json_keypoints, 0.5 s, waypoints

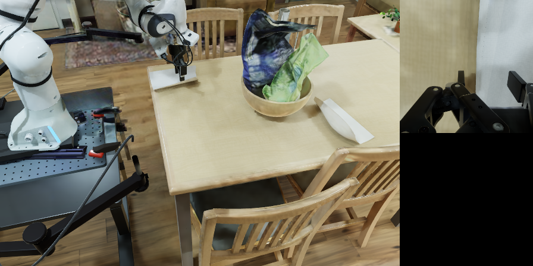R 499 235 62, 2 1 -100, -9 100 1, 58. Camera 281 -882 835, 19 68 -71, 96 -27 0
{"arm": {"points": [496.5, 233.6, 182.3, 502.8, 195.9, 62.0, 495.6, 273.4, 62.6]}}

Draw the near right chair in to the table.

{"arm": {"points": [502.3, 156.6, 260.1, 507.0, 102.4, 140.1, 497.8, 210.6, 140.1]}}
